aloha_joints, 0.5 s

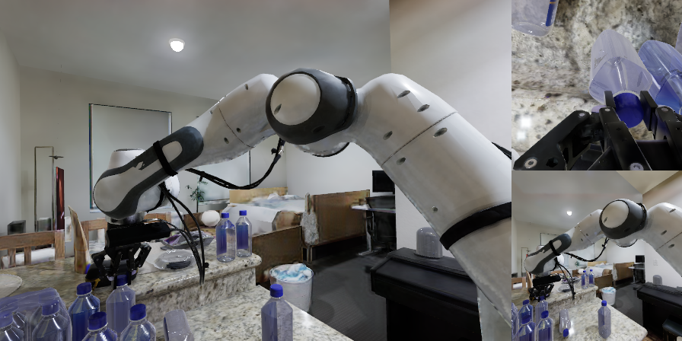R joints 10 36 9 -82 -11 130 24, 741 206 169, 20 0 -98, 1 100 0, 30. Camera 30 413 444, 71 -70 1, -70 -71 -2
[0.170, 0.635, 0.150, -1.439, -0.194, 2.267, 0.414, 0.34]

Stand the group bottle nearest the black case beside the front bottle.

[0.158, 0.532, 0.168, -1.400, -0.173, 2.125, 0.388, 0.00]
